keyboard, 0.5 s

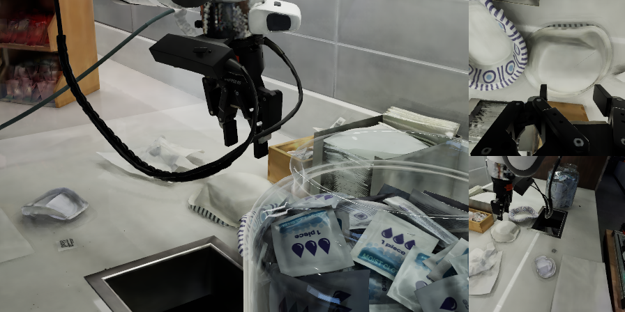R 17 308 843, 10 99 8, -65 0 76, 61. Camera 406, 0 36 93, 100 0 0

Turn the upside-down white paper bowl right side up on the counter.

> d2 f11 w7 q2
